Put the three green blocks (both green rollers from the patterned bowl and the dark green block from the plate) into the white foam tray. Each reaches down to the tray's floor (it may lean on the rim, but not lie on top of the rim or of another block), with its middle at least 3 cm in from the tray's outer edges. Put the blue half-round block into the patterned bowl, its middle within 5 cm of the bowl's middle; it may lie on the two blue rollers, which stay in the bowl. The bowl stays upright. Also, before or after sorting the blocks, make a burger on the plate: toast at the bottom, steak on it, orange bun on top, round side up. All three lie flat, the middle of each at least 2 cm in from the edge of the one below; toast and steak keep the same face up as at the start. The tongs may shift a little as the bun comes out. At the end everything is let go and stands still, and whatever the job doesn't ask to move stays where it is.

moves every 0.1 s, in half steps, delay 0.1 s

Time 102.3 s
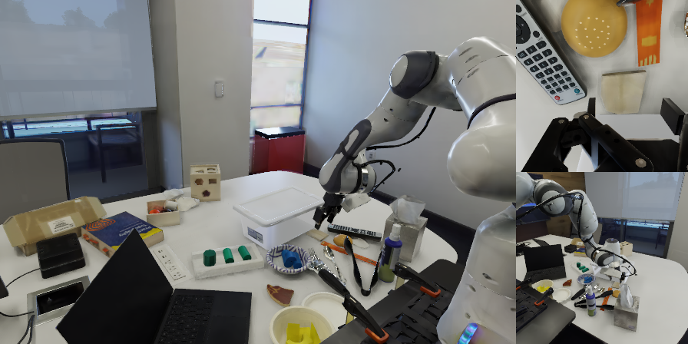C519 R572649527486598516425500434074e606506440

hold
R500496500
R501496497
R501498497
R499498496
R502498496
R502498496
R502498496
R502498496
R502498496
R502498496
R502498496
R502498496
R502498496
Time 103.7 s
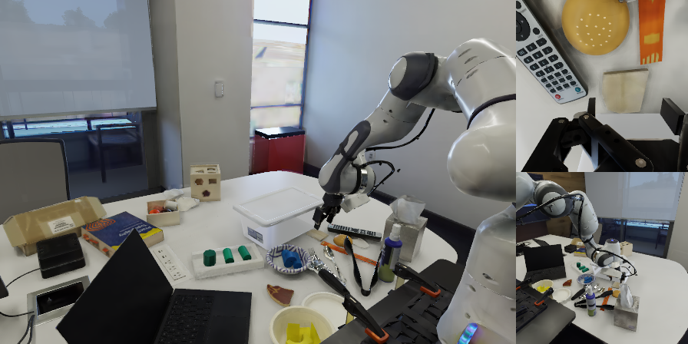C519 R572649528486597517425500434074e606507440

R502498496
R499504496
R499510496
R496528498
R496540501
R493542504
R491546511
R489542520
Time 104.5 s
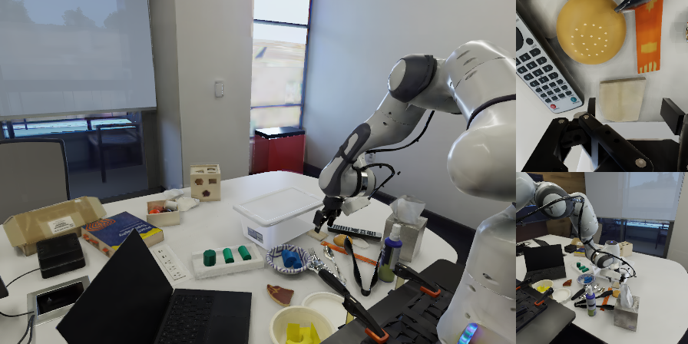C519 R572653526486598515425500434074e606508440

R489540522
R490536524
R490536524
R491534523
R491532523
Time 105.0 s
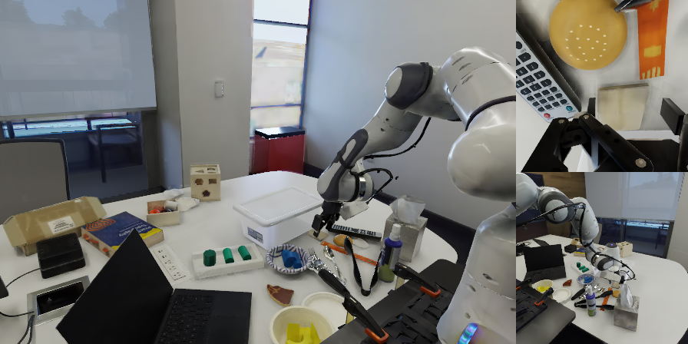C519 R571657526486598515425499434074e605512441

R492528520
R492526520
R494522519
R494518519
R495516518
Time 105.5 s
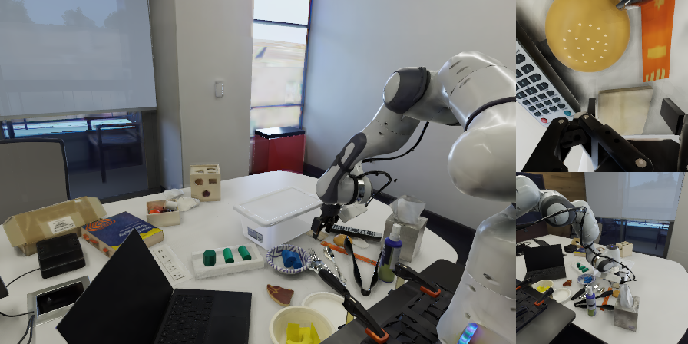C519 R571659527486598515425499434074e605515442

R494514516
R495514513
R495510511
R497506507
R501502504
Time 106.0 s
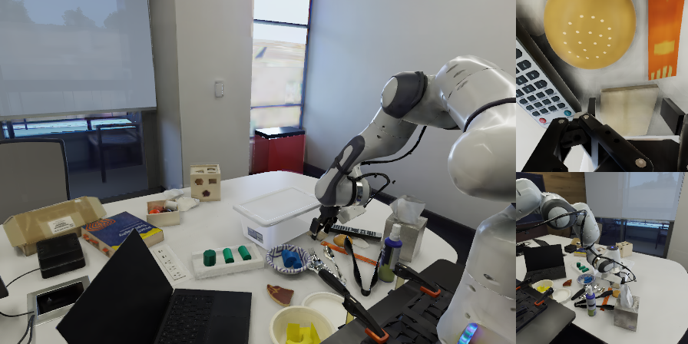C519 R570661529486598516425500434074e604517442

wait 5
R501498497
R501498497
R501498497
R501498497
R501498497
R501498497
R501498497
R501498497
R501498497
R501498497
R501498497
R501498497
R501498497498500501460
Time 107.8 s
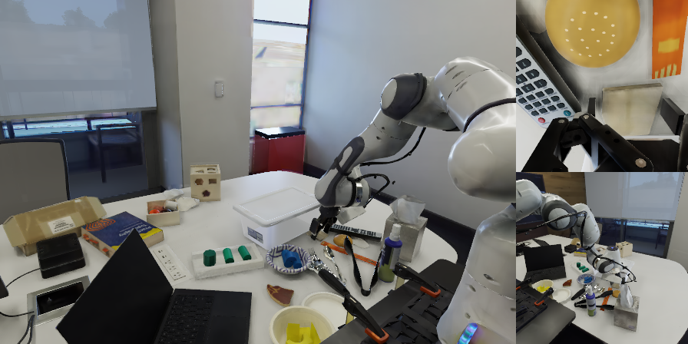C519 R570662529486598517425501434074e604518442

R501498497498500501460
R501498497498500501460
R500502493498500501460
R502500492498502501460
R500500493498502501460
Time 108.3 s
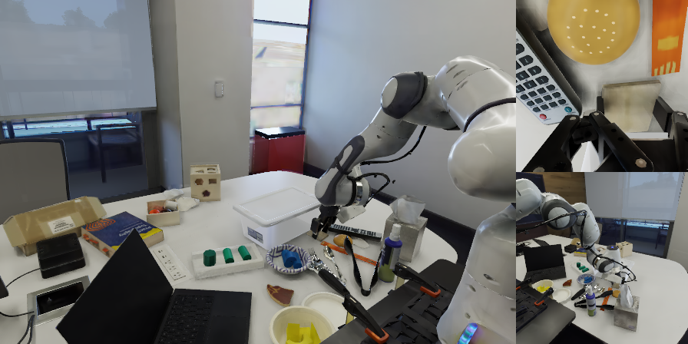C519 R570661530486597517425501434058e604517442

R500500493498502501460
R500500493
R498500494
R498500494
R498500494
R499490496
R498480497
R498456497
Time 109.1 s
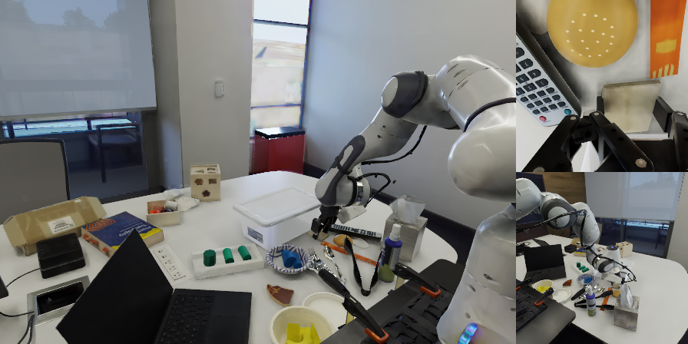C519 R570660529486598517425500434057e605516442

R496432501
R496412493498492501490
R494400485498482501490
R496404462497472499490
R498410443496466498490
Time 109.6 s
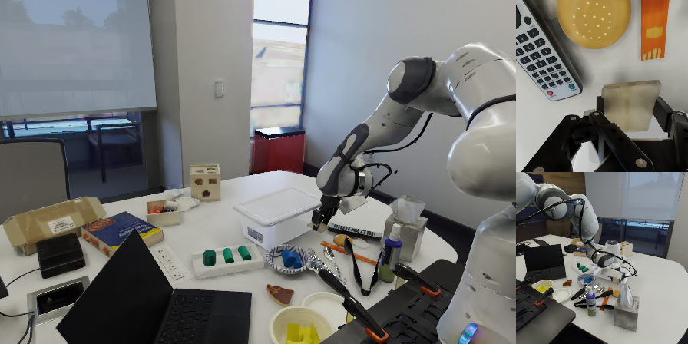C519 R569649529484597518428500431057e606508440

R499428423496462498490
R497444410496460498490
R496462401498460497490
R496474401498460497490
R494482405501460497490
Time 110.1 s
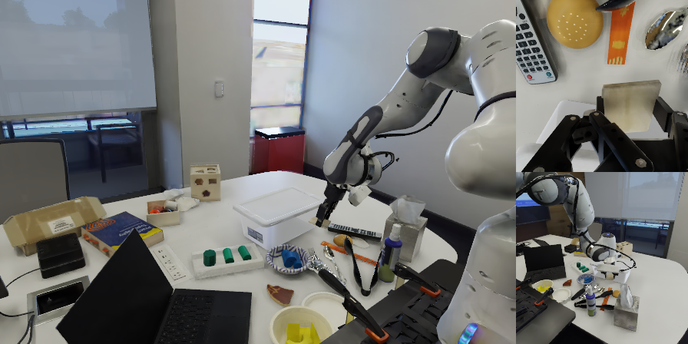C519 R568640515480597512444499417057e612495436

R491484412503460498490
R490486415504460499490
R492484416504460499490
R491484419504462499490
R492484421504462499490
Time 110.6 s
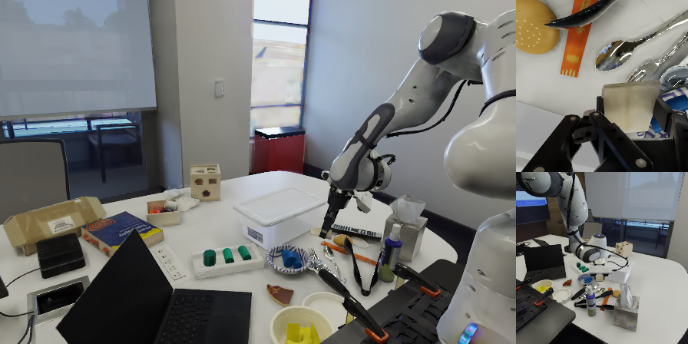C519 R566639496479598505466497406057e616488432

R492484424506462501490
R492482424506462501490
R491484426506462501490
R492484428507460500490
R491484429507460500490
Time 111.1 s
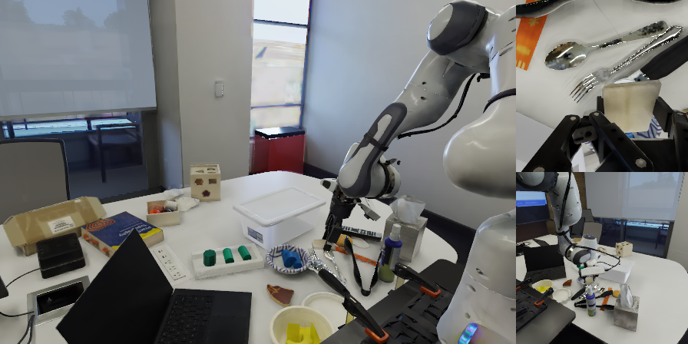C519 R564639477478597499488497401057e618484429

R491484429507462500490
R490484432506462501490
R491484434506462501490
R491484436507462500490
R491484436508462502490
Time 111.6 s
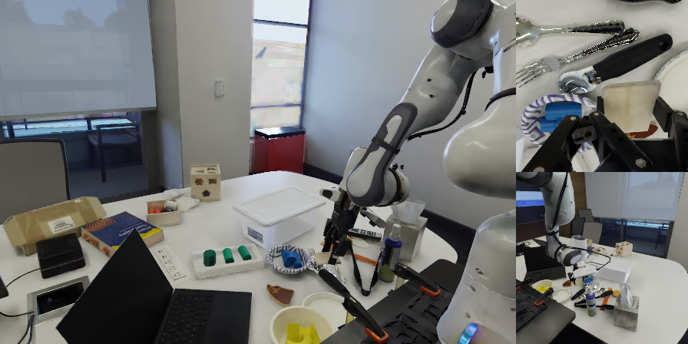C519 R562639459478597494512496401057e617480427

R491486436508460502490
R491490436507460500490
R490498439507460500490
R490506442509460499490
R490518446509460499490
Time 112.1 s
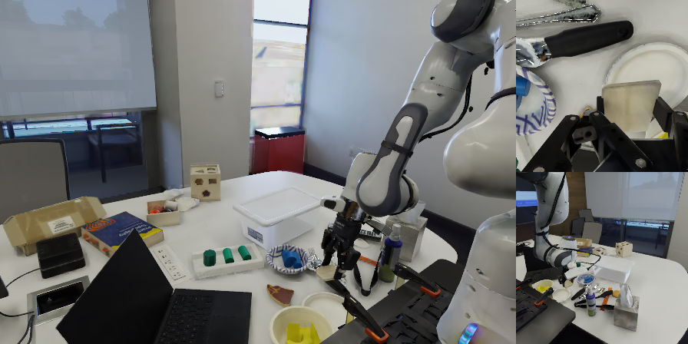C519 R560639441478597488535496406057e615478425

R490528449509460499490
R489544462509460499490
R488556475508462502490
R488552493507472503490
R489558505505474504490
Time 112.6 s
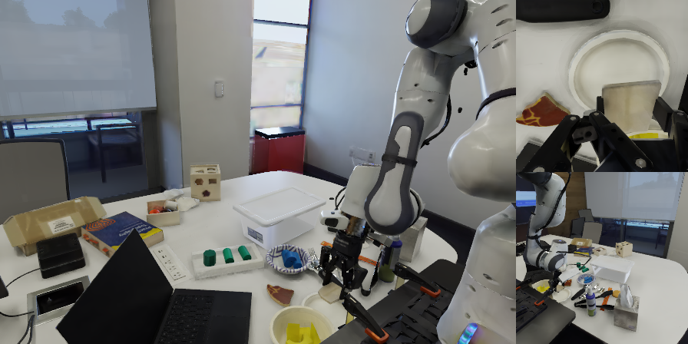C519 R560643427482597485554497416057e604479427

R490560517505476504490
R489558527507480503490
R490558531506484501490
R487554531506486501490
R486548533506488501490
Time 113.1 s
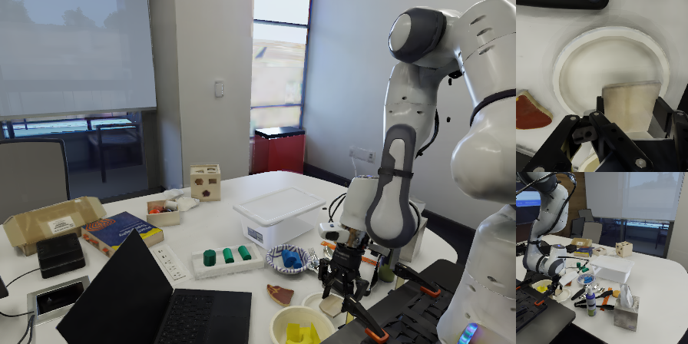C519 R560650424484597483563497422057e598485430

R486544533507490503490
R489542534507492503490
R490536531505494504490
R490536531504494502490
R490534531504494502490
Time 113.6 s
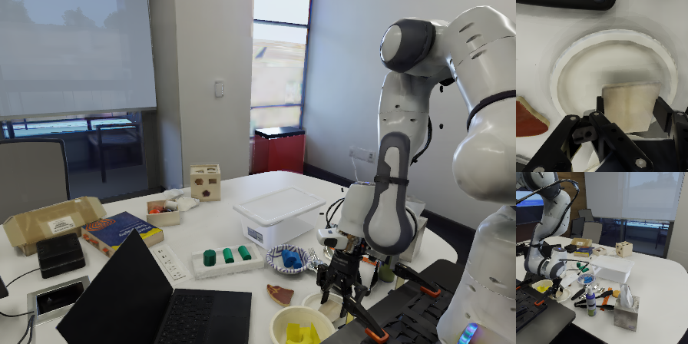C519 R560654424484597483564497423057e595490432

R491532533506494501490
R493530532506494501490
R491526530506494501490
R489524530506494501490
R489522530507494503490
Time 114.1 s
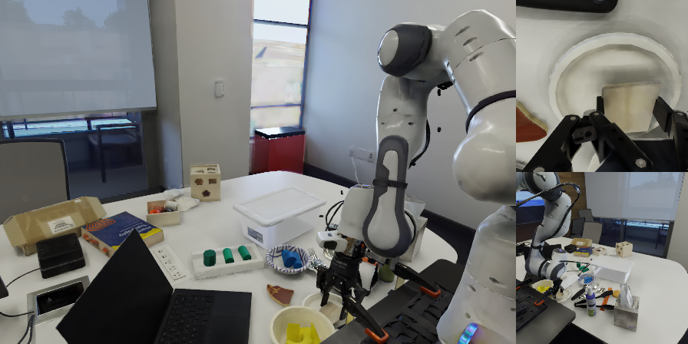C519 R560656424484597483564497423057e594492433

R490520531507494503490
R491518526504496502490
R492514517
R497508509
R499502503
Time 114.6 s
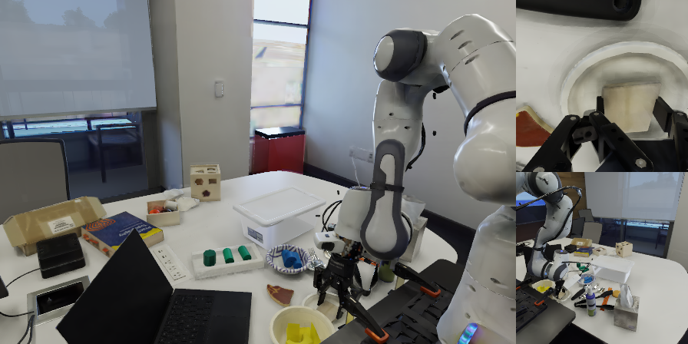C519 R558659428483597485566500425057e593494434

hold
R503496498
R503494498
R503494498
R503494498
R501494497
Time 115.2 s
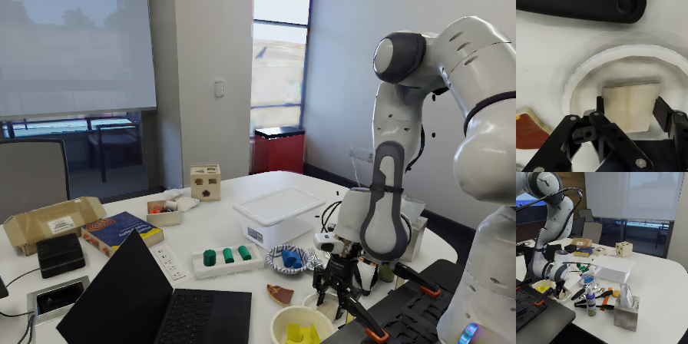C519 R558660428483597485566500425057e593495435

R501494497
R499496496
R499496496
R498496497
R499496498
R500496500
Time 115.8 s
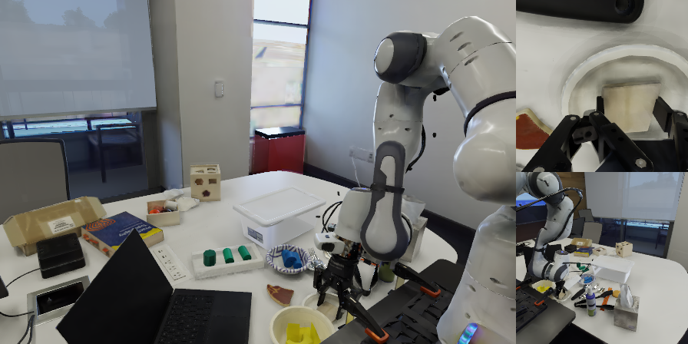C519 R558659428483597485566500425057e594495435

R503496501
R503496501
hold
hold
hold
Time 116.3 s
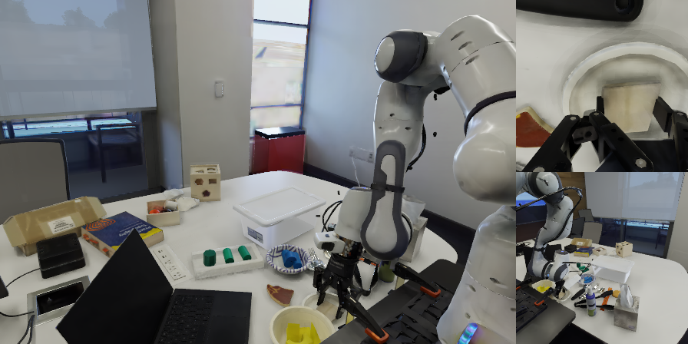C519 R558659428483597485566500425057e594494434

hold
hold
hold
R500502500500500500516
R500502500500500500516
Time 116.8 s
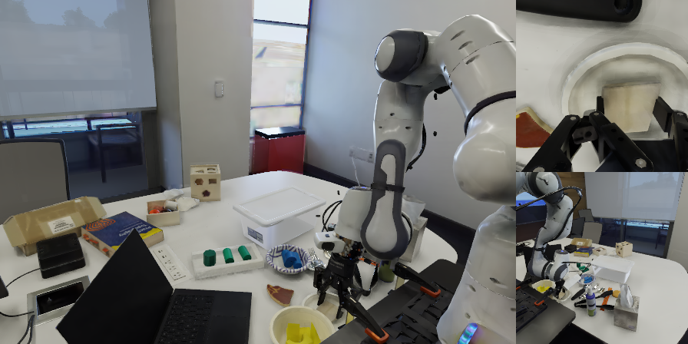C519 R558659428483597485566500425057e594494434

R500502500500500500516
R500502500500500500511
hold
hold
hold
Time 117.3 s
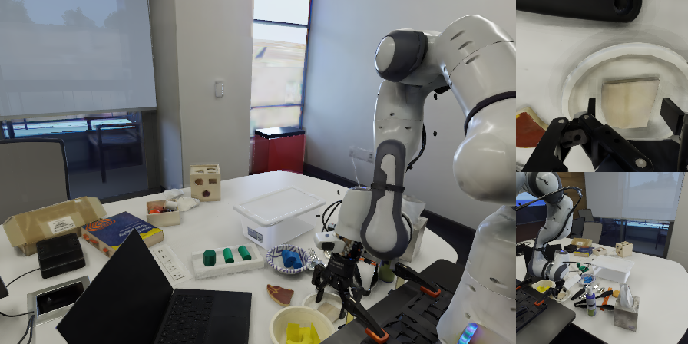C519 R558659428483597485566500425073e594493434

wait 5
R501494502
R502484503
R504462507
R508438512
R506424515503512498500
R502418518505526494500
R490426517506538491500
R474434515506544491500
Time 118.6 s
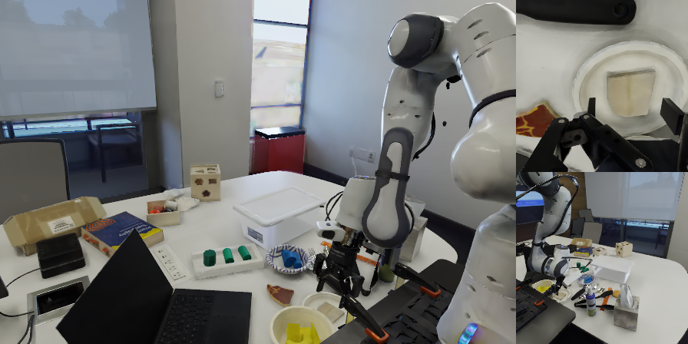C519 R559651431483598487560500420073e598487431

R456448518506548491500
R447458519508550490500
R443468522508550490500
R441476523508550490500
R442484525506552491500
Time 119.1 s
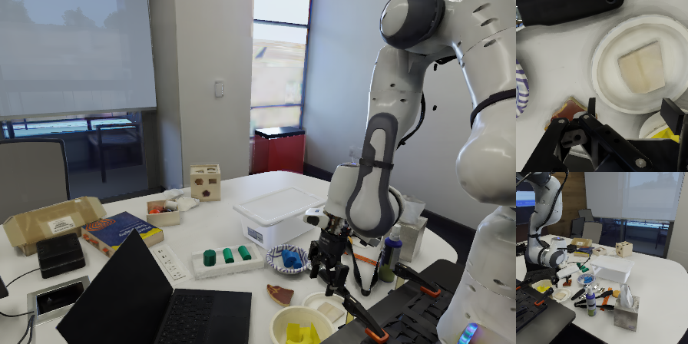C519 R551643433487599493534498406073e588478423

R444488528506552491500
R445494533506552491500
R444498535505552489500
R444500535504550488500
R442502535504550488500
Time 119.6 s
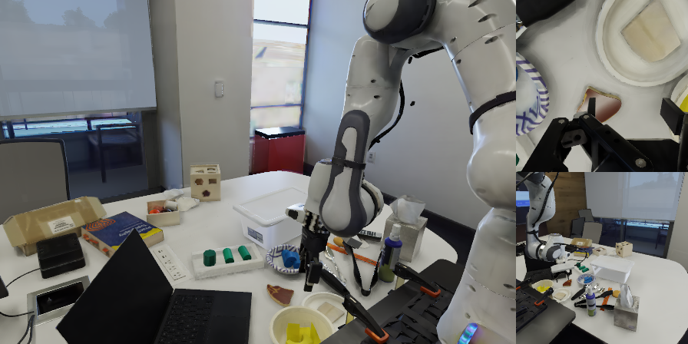C519 R540642436491600499502499400073e576476416

R442506535502550489500
R446508532502546489500
R458512526500536490500
R468520524500530493500
R474526522501526494500
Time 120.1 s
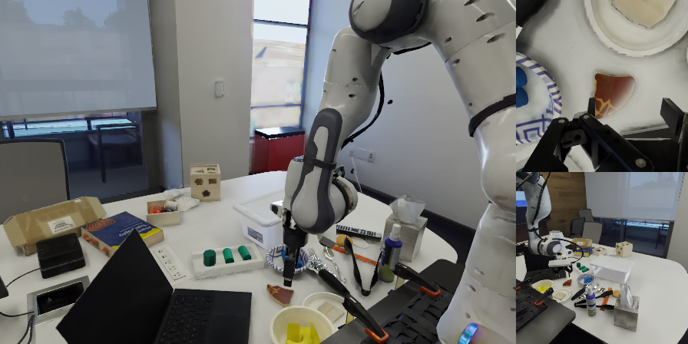C519 R531641439497600500474500403073e567477410

R480530521499522496500
R482532520499518496500
R482528517499514496500
R486528515501510497500
R489530512502506496500
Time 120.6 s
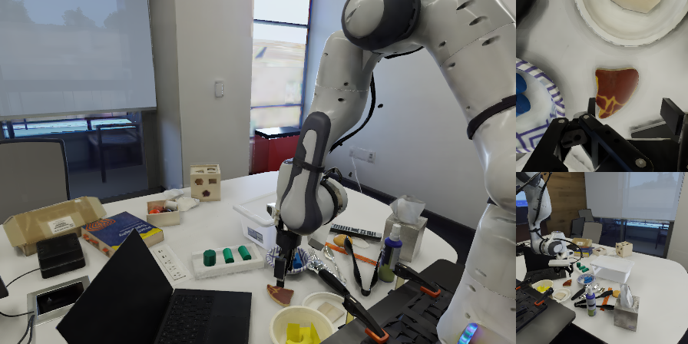C519 R528644441499600499463499407073e563479410

R493530512
R495526511
R495520511
R495516511
R493512512
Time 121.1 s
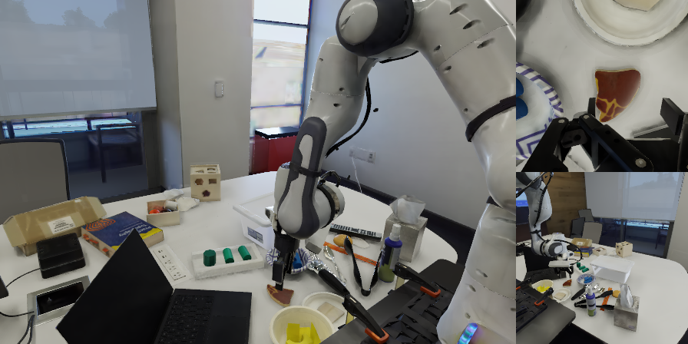C519 R528647441501600499462500408073e561481410

R494510509
R495508506
R497504502
hold
hold
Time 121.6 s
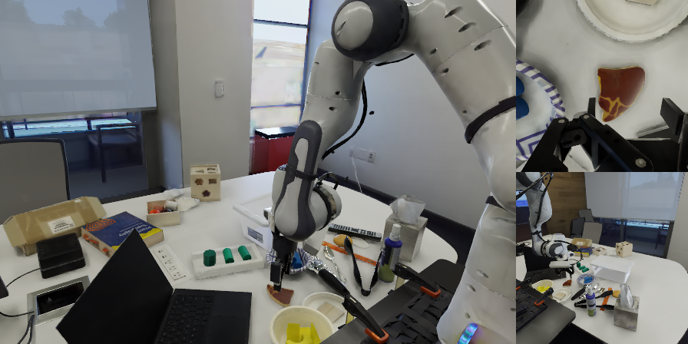C519 R527648442501600500461501408073e559483410

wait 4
R502504499
R502512499
R502530499501502502500
R502542499
R501544502
R499546503
R496542505
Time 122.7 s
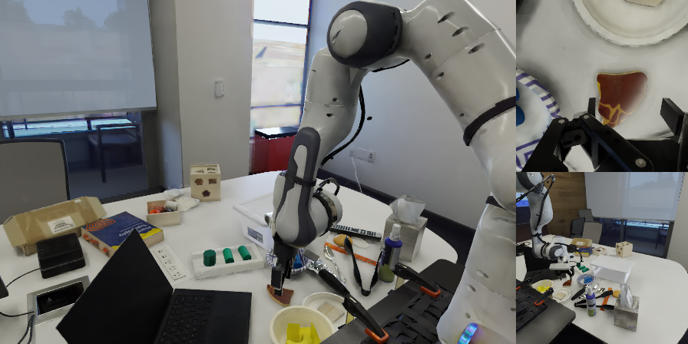C519 R528652442501600500460501408073e558486411

R495536506
R495530506
R496528505
R496526505
R497524502
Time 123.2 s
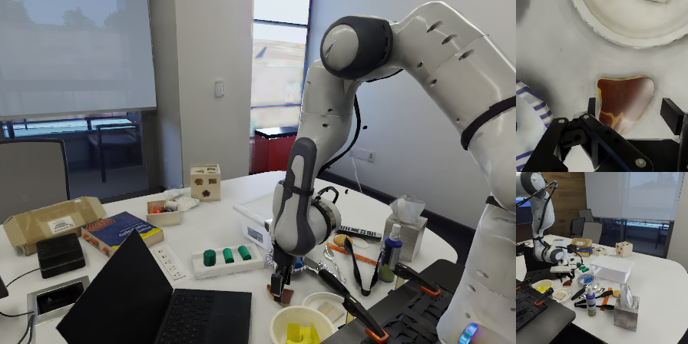C519 R528658442501600500460501408073e556491413

R497520502
R497518502
R497514502
R497510502
R497506502
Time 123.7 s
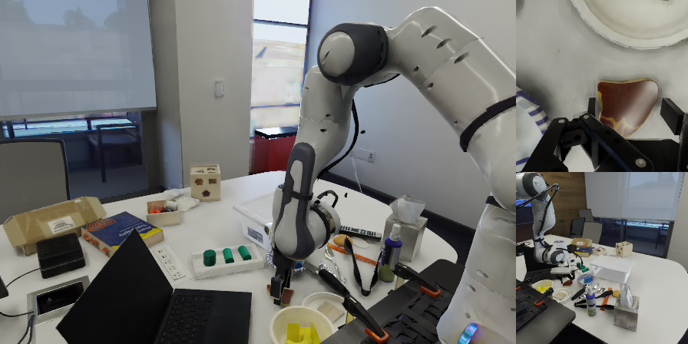C519 R528660442501600501460501408073e555493414

R497506502
R498504501
hold
hold
hold
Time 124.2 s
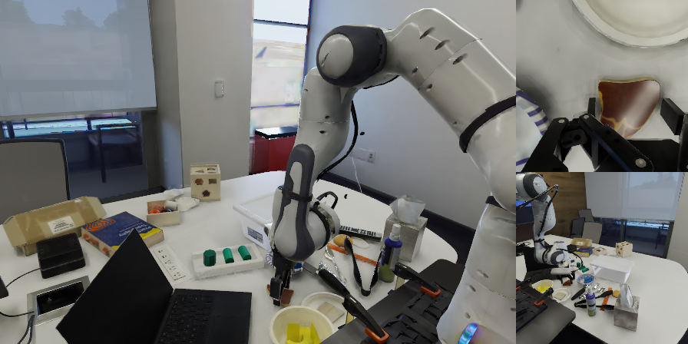C519 R527661442501600501460501408073e555494414

hold
hold
R500498500500502500460
R500500500500502500460
R500500500500500500460
R500500500500500500460
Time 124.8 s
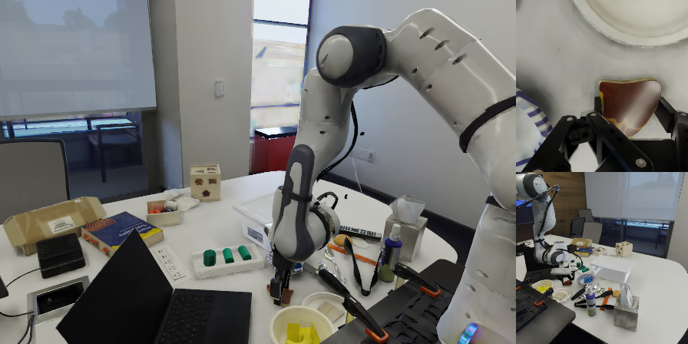C519 R527661443501600501460501408062e555494414

R500500500500500500460
R500500500500500500460
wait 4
R500490500
R500480500
R502454499
R503428498
R521408488500490500490
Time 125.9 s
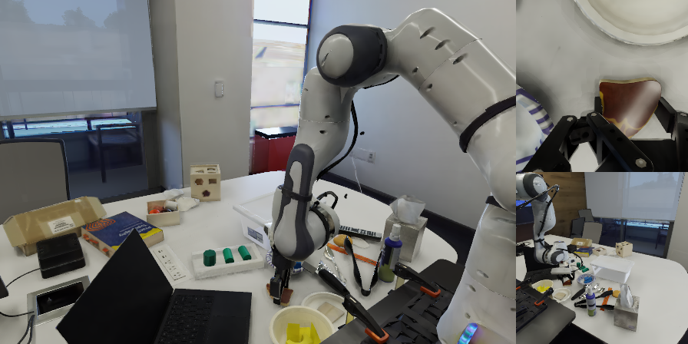C519 R527660443500600502460502408062e556493414

R541398475499480498490
R570408460496468498490
R590422451496460498490
R603442445496458498490
R604456444497456499490
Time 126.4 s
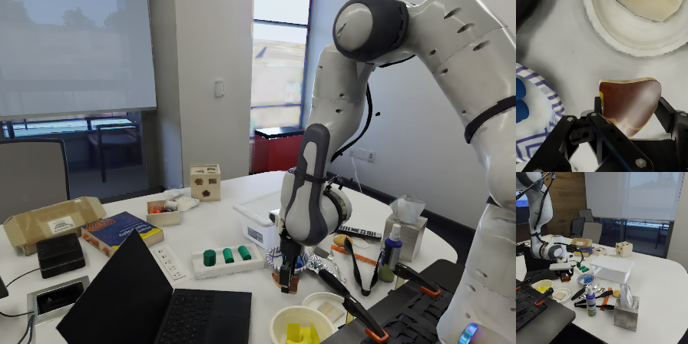C519 R533648441499600502471502404062e561483411

R602470443498456501490
R598478445498456501490
R591488448498456501490
R581494455498460501490
R562496463499466503490
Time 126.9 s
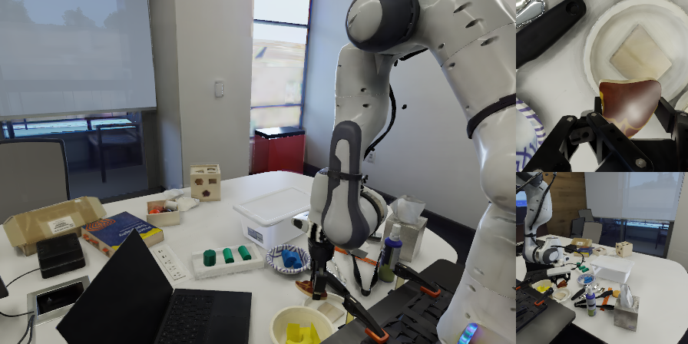C519 R550647432499600500494500400062e568479413

R546506471499472503490
R533516478499474503490
R525522483498478501490
R520524487498480501490
R517522489498482501490
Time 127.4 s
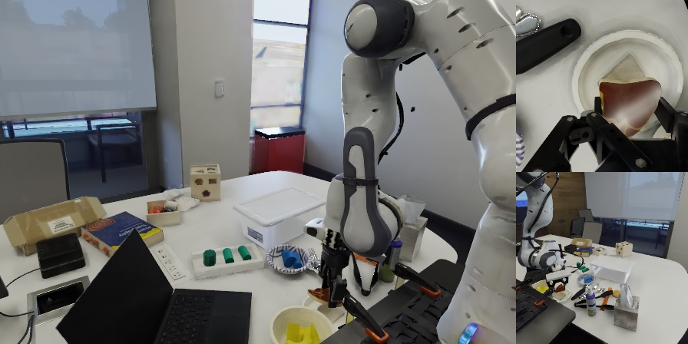C519 R558649428499600500507500400062e568481416

R513516494501484502490
R507516500501488502490
R504518502501490502490
R501520502500492500490
R499516503500492500490
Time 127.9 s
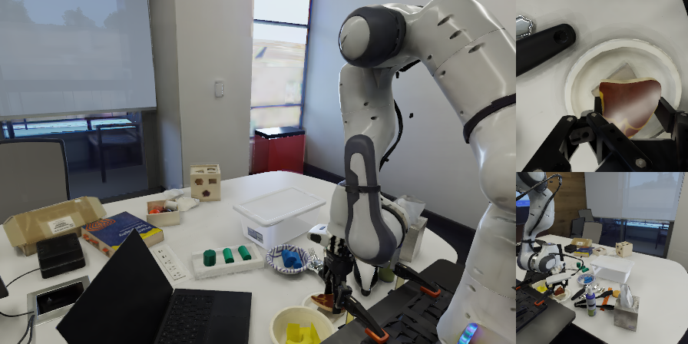C519 R560652427498600499511500401062e567485418

R499510503500492500490
R498504501501492502490
R498500501501492502490
R500500500501492502490
R500498500500492500490
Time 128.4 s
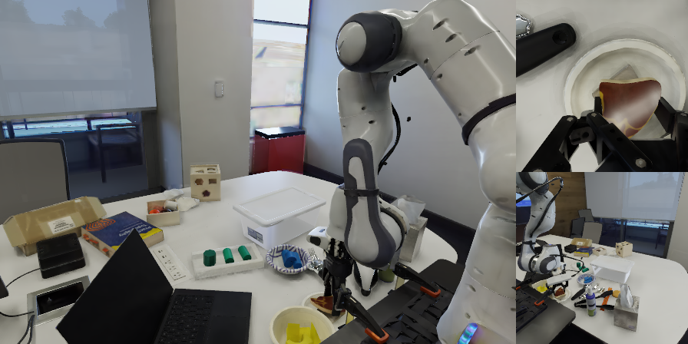C519 R559654427498600499512500401062e566487419

R502498499500494500490
hold
hold
hold
hold
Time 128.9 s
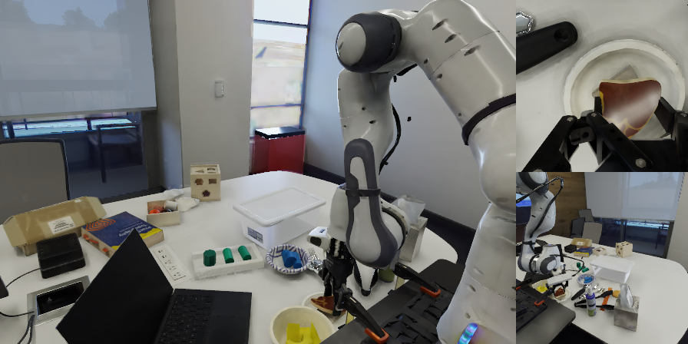C519 R560654427498600499515500401062e566487419

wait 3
R500502500
R498506501
R497512499
R497518499
R497520499
R498522501
R498522501
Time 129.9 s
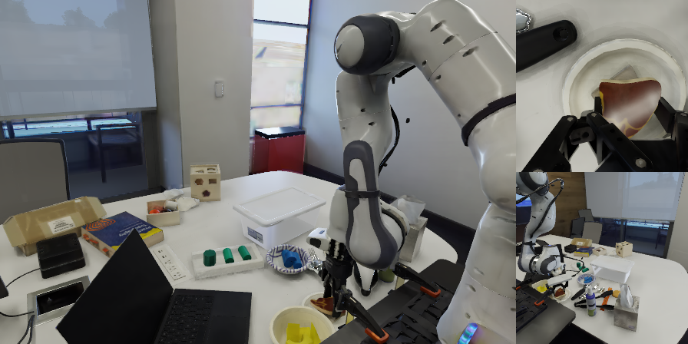C519 R559655427498600499515500401062e565488419

R498520501
R498518501
R498514501
R498512501
R497508502
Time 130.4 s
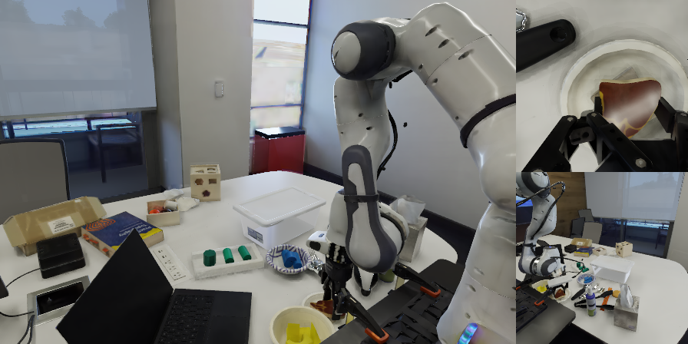C519 R559657427498600499516499401062e565490420

R498506501
R498506501
R498506501
R498506501
R498504501
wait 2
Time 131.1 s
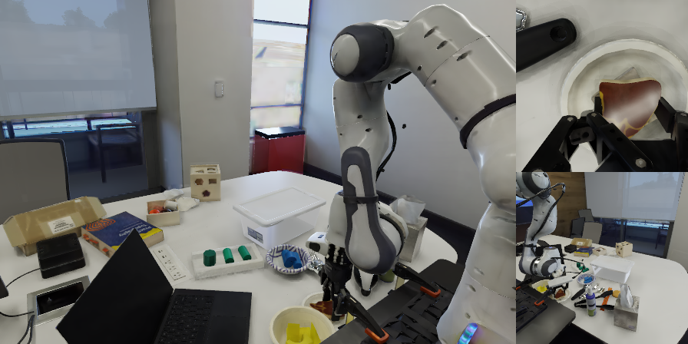C519 R559658427498600499516500401062e564491420

hold
hold
hold
R499500498501500502516
R499500498501500502516
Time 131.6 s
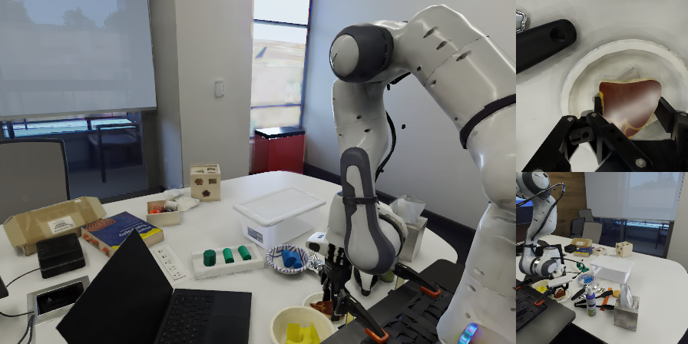C519 R559658427498600500515500401062e564492420

R501500497501500502516
R503500498500500500510
hold
hold
hold
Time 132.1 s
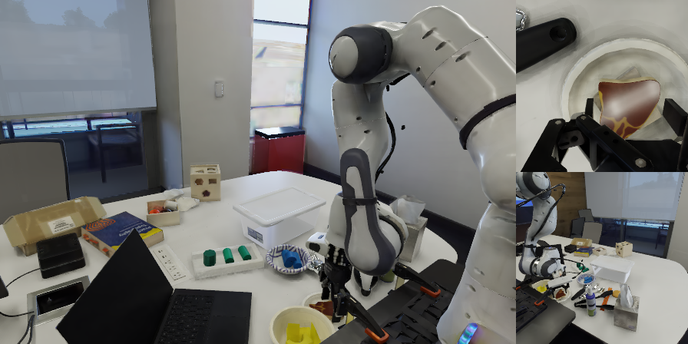C519 R559658427498600500514500401078e564492420

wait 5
R500488500
R500478500
R501452502
R501426504
R506406515500516500500
R511394524499530498500
R521398541496542498500
